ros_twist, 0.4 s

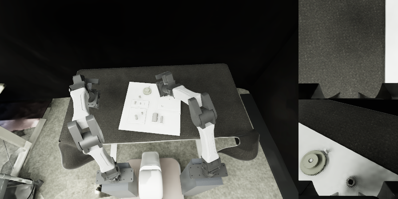R 513 -54 32, 65 26 -72, 36 -93 -2, 37. L 359 365 138, 37 -5 -93, -14 -99 0, 33. Camera -164 48 996, 55 -1 -84, -5 -100 -3

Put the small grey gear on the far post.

right_twist: {linear: {x: -0.002, y: 0.000, z: -0.003}, angular: {x: 0.00, y: 0.01, z: 0.00}}
right_gripper: {position: 0.037}
left_twist: {linear: {x: 0.000, y: 0.000, z: 0.000}, angular: {x: 0.00, y: 0.00, z: 0.00}}
left_gripper: {position: 0.033}
